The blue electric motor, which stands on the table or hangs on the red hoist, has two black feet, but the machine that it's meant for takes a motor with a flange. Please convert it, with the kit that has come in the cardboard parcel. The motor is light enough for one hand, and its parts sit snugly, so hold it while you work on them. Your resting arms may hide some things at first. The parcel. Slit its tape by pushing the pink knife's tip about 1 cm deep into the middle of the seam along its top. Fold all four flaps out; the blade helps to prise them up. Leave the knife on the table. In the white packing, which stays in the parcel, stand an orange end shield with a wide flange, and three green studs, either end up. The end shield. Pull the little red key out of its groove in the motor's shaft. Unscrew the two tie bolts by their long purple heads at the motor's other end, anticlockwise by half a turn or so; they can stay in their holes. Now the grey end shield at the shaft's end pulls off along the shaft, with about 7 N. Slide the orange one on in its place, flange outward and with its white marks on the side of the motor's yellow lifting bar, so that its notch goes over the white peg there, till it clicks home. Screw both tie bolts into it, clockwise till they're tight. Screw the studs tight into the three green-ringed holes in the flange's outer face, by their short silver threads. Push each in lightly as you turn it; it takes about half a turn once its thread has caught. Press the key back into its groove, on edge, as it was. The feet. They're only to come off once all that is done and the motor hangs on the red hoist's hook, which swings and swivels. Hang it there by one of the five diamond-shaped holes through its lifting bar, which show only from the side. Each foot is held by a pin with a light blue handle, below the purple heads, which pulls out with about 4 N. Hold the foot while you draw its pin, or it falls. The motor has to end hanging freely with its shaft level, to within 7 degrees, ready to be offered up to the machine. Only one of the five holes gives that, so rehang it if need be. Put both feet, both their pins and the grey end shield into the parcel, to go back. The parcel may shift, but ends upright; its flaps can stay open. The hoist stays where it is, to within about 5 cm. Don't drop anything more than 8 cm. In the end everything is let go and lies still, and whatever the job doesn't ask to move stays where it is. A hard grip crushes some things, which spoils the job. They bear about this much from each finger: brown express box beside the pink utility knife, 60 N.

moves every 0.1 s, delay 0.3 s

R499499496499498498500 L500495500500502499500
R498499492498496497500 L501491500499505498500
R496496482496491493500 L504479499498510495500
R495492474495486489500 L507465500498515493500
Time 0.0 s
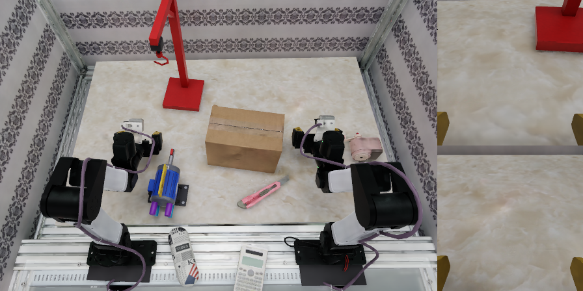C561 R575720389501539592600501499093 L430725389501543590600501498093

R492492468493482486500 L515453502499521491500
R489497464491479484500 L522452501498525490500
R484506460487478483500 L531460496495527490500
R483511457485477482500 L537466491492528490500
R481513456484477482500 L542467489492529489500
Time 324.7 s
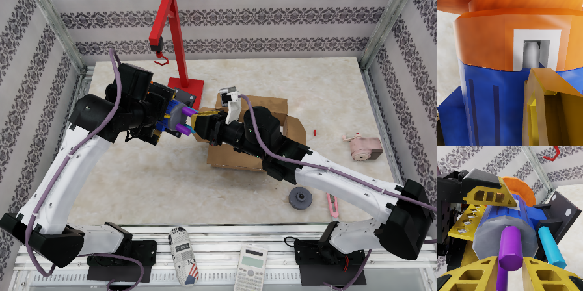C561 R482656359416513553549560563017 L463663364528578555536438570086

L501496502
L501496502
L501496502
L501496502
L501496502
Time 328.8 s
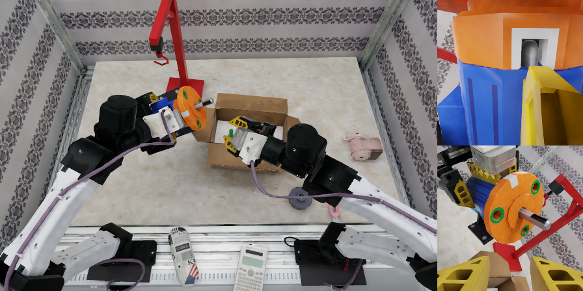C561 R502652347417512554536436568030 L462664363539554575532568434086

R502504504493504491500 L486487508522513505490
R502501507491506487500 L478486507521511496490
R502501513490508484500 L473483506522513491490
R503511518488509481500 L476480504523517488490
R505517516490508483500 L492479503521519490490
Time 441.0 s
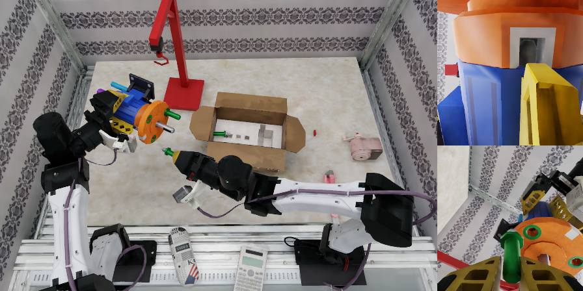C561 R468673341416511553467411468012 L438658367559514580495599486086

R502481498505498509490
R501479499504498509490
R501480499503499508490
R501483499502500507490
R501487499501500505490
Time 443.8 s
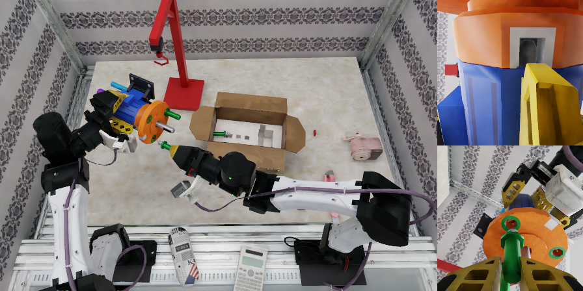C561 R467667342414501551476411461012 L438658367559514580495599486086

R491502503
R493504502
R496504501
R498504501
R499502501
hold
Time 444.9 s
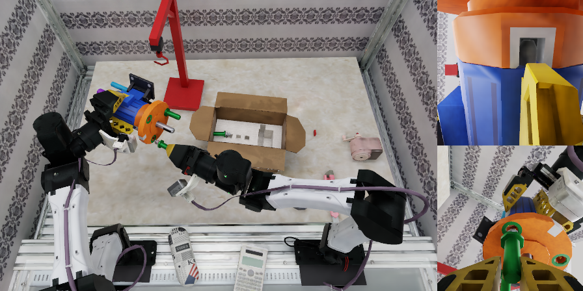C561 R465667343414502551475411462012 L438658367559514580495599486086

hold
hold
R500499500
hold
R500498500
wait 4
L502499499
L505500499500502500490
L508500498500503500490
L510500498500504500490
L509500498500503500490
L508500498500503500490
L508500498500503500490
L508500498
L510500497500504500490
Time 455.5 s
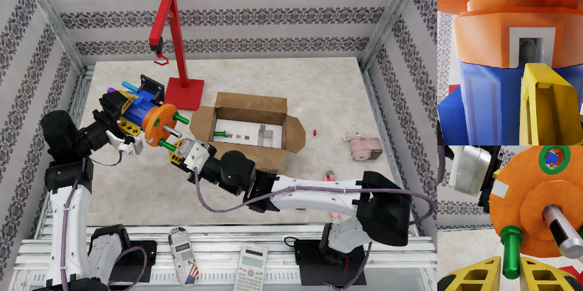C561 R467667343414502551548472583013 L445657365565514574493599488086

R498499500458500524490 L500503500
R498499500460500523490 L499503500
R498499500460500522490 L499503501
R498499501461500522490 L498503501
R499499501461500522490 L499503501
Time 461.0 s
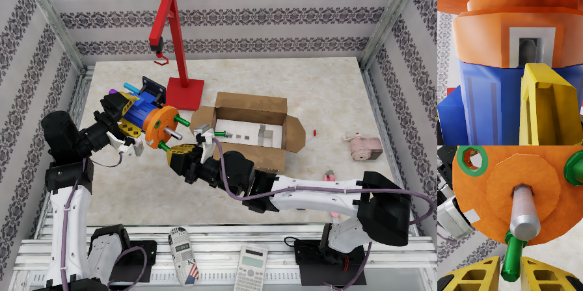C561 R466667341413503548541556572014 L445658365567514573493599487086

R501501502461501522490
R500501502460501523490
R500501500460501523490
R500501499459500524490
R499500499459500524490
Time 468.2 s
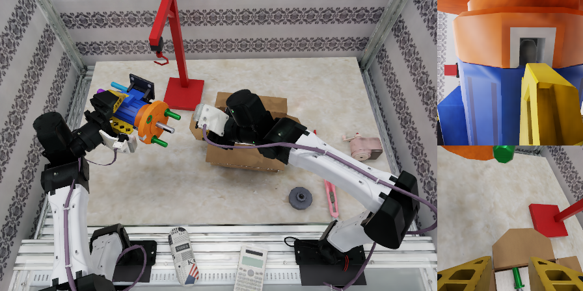C561 R488672363432557546529463588027 L438658367559515579494599486086

R526545510484487474505
R523539507486486477500
R524544507484487477500
R523545501483486477500
R520541500484486479500
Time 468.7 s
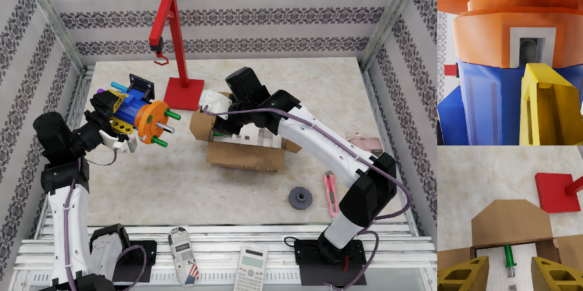C561 R494680374444574536526474593031 L438658367559515579494599486086

R519541496484486480500
R519539491485485482500
R517534489486485484500
R516532488487485485500
R516528488488485486500
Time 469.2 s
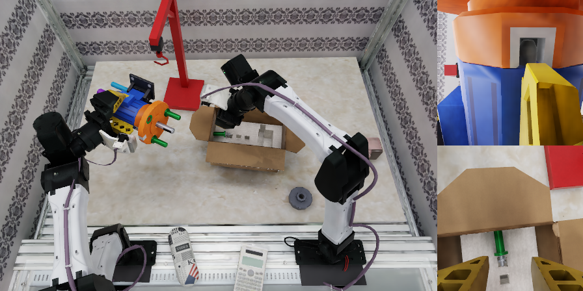C561 R497691382456586525526486596031 L438658367559514579494599486086

R515524487490485488500
R515523486490485488500
R515523486490485488500
R515524488490485488500
R516526487490486488500
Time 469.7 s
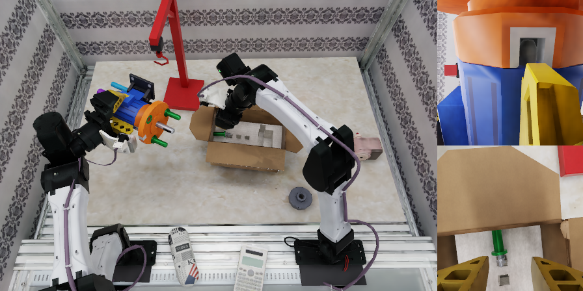C561 R498696383462591517525492596031 L438658367559514579494599486086

R516523486491486489500
R516519486492485490500
R516516486493485491500
R515515487493485491500
R516516486493485491500
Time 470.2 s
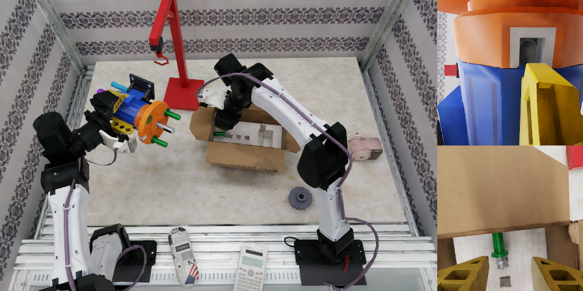C561 R498699384465593513525496597031 L438658367559514579494599486086

R515516486493485491500
R515516485494486492500
R512511485495487493500
R509506486496488495500
R506504488497489497500
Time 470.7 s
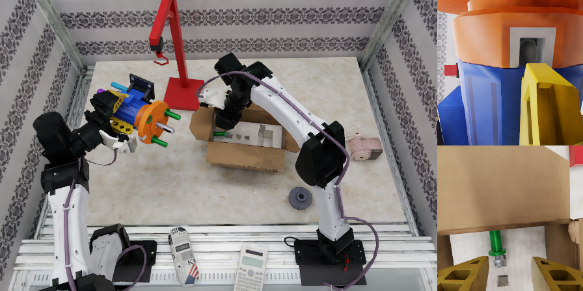C561 R499701384467594511524497597031 L438658367559514579494599486086

R504503492498491498500
R502501496500494499500
R500500498501496500500
hold
hold
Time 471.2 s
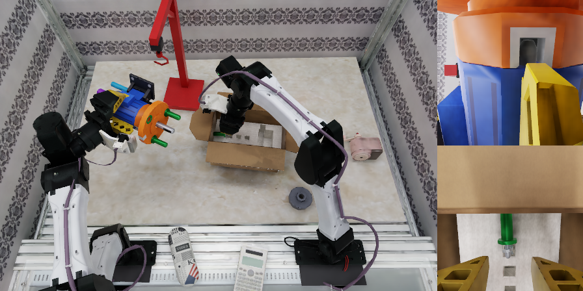C561 R501703381471596504515500599031 L438658367559514579494599486086

hold
hold
R498504501
R496508500
R494516500
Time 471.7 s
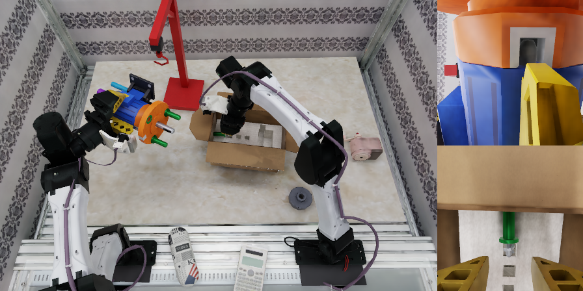C561 R502703381471596504512500599031 L438658367559514579494599486086

R490519502
R489516503
R488515504
R488516504
R488516503
R489513502
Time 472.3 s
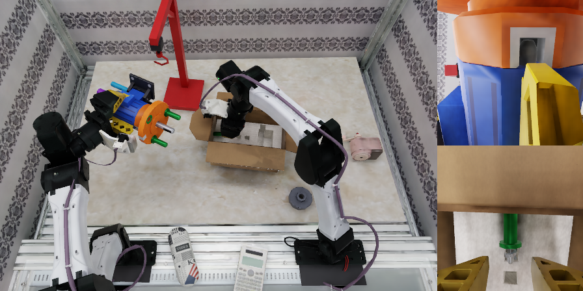C561 R502708380472596502512501599031 L438658367559514579494599487086

R489513501
R489514500
R489516500
R489516500
R489516500
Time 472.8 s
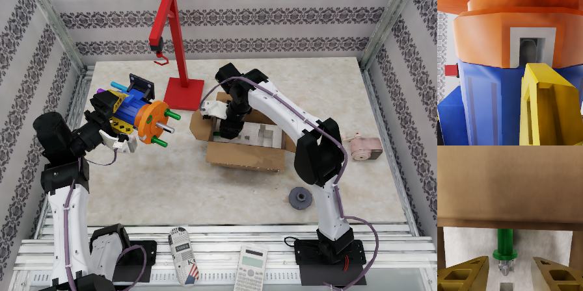C561 R501710381471596504512500599031 L438658367559514579494599487086

R490512500
R491510499
R491508499
R492508499
R492508499
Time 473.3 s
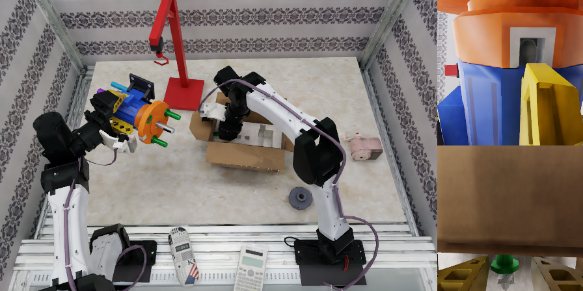C561 R500713382471596503512500599031 L438658367559514579494599487086

R492508499
R493507499
R496505500
R499502501
hold
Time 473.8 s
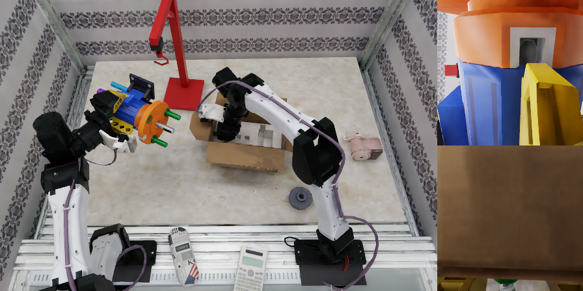C561 R498714381471595504512500599031 L438658367559514579494599487086

hold
R502499501
R502499501
hold
hold
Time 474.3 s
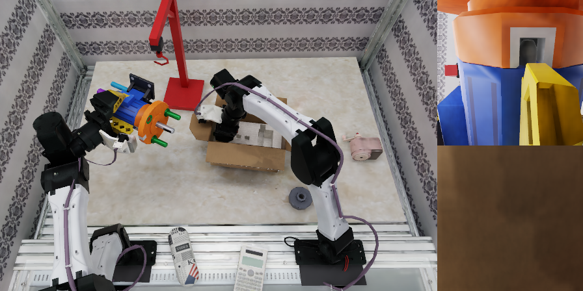C561 R497715381470595504513500599031 L438658367559514579494599487086

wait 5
R501499500500500499469
R501500500500500499469
R501499500499500500481
R501499500500500500481
R500499500500500500481
hold
hold
hold
hold
R501497500
R503494500
R506488499
R509482497
R512472497
R515463497
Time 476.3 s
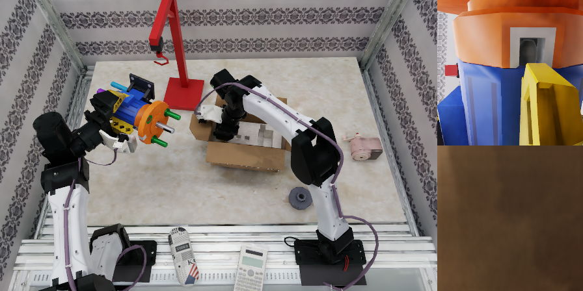C561 R497715381471596504513500599020 L438658367559514579494599487086

R516460498
R516462497
R513469495
R509473495
R506475496502499502490
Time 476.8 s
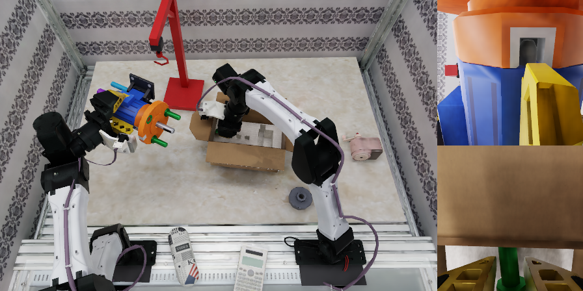C561 R500710381472596503513501599020 L438658367559514579494599487086

R505475497503500503490
R504476498503500503490
R505479498503500503490
R504481498503500503490
R503486499502500502490
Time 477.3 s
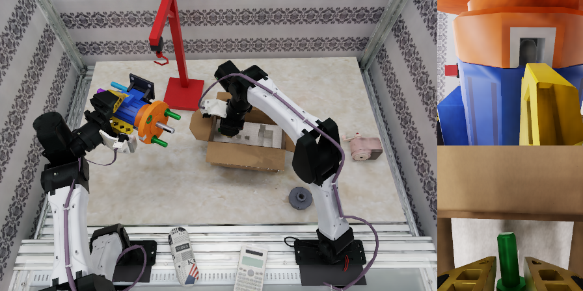C561 R502708381473596501513502599020 L438658367559514579494599487086

R501494499
R500502499
R499504500
R498504501
R498504501
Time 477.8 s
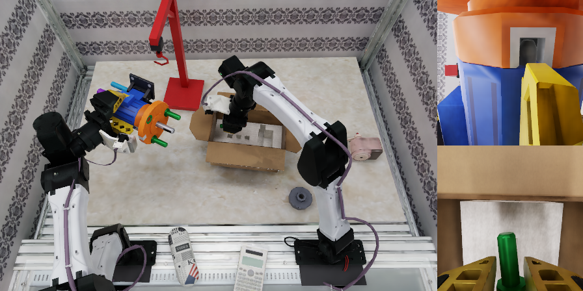C561 R503702380471596505513499599020 L438658367559514579494599487086

R498504501
R498504501
R498504501
R498504501
R499505500
R499505500
R499505500
R499505500
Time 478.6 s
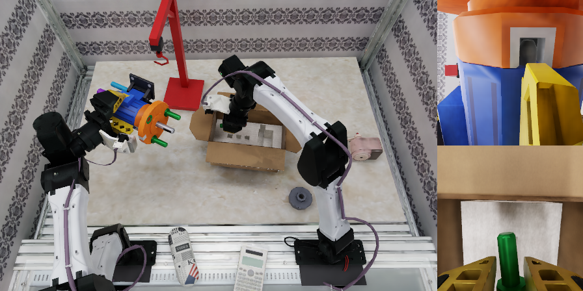C561 R503701380471596505513499599020 L438658367559514579494599487086

R499503500
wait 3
R501500500502499498490
R502501500503499494490
R504502499505498488490
R506504500507497483490
R508506498508497478490
R510507495509496476490
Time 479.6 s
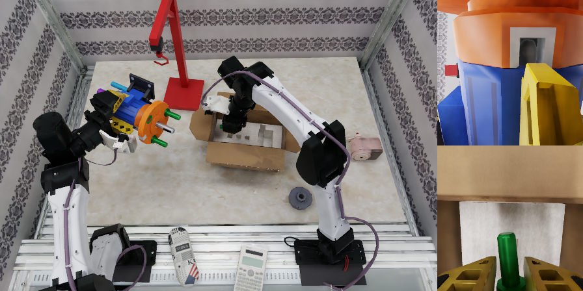C561 R503703381472596504513499599020 L438658367559514579494599487086

R512506496508497477490
R514505497507498480490
R513502500505522488490
R511501500502546495490
R508500500501565501490
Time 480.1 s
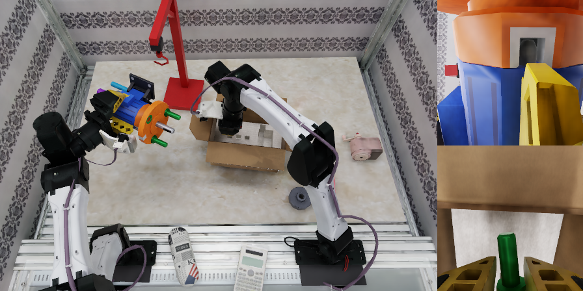C561 R503704380490599511508490599020 L438658367559514579494599487086

R505500499501575505490
R505501498501580506490
R505501498500583507490
R505501498500584507490
R505501498500585507490
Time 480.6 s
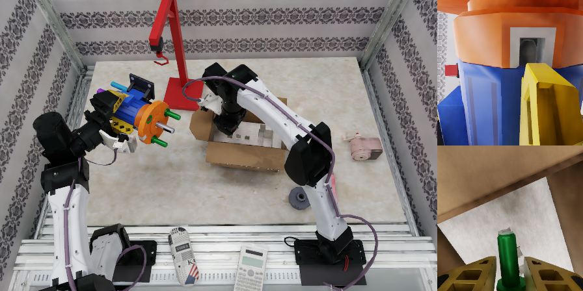C561 R505704381496599513560492580020 L438658367559514579494599487086

R505501498500585507490
R505501499501585507490
R505501499501586507490
R505501499501586507490
R505501499501586507490
